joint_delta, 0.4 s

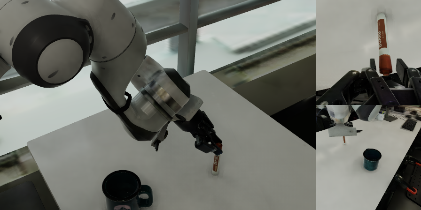R joints 1 32 6 -114 -85 151 118, 677 21 116, 50 -41 -76, 63 78 -1, 37. Camera 119 -518 891, 43 65 -63, 84 -55 0

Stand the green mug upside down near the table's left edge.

R501449514458530492482513
